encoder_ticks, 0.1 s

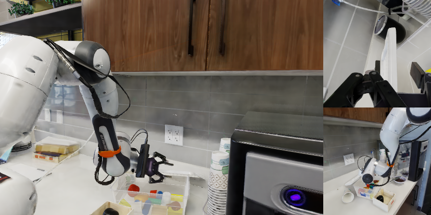R joints 15 31 0 -119 -111 119 32, 681 6 158, 71 -65 -26, -48 -19 -85, 49. Camera -70 -408 545, 84 53 -11, 53 -85 3
2216,2399,2047,690,782,3406,2416,49

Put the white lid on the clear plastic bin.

2214,2402,2045,694,780,3409,2416,49
